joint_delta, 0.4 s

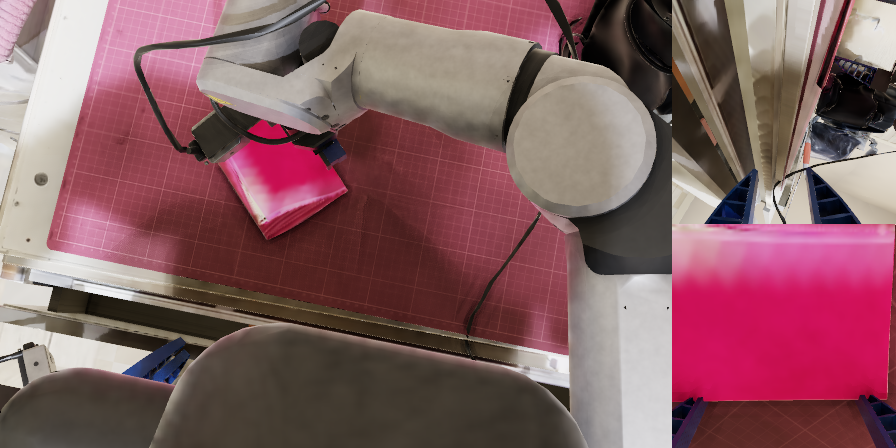R joints -102 -14 95 -70 87 -71 35, 369 57 15, 6 -7 -100, 72 69 0, 95. L joints 50 59 -47 -116 27 -43 13, 78 136 14, 77 -56 -29, 39 7 92, 31. Camera 141 5 840, 14 -1 -99, 19 -98 4

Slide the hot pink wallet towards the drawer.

R483543492465522516361501 L465264515779382237582499
